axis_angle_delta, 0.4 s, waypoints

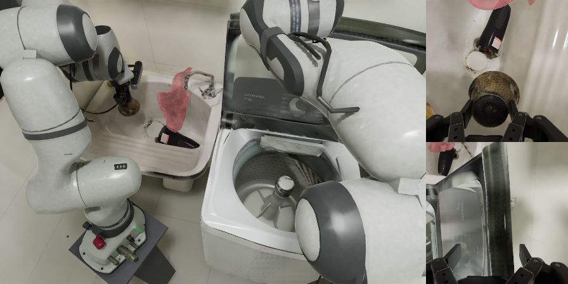R 629 137 783, 48 25 -84, 78 32 54, 88. L 403 656 367, 0 1 -100, -86 -50 0, 59. Camera -61 -96 1282, 45 29 -84, 55 -84 0

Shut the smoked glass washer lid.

right position: -1.6 -0.8 0.6; rotation: 0.32 -0.04 -0.95 1.2
left position: -1.8 -2.7 5.7; rotation: -0.64 0.36 -0.68 0.4; gripper: 1.9
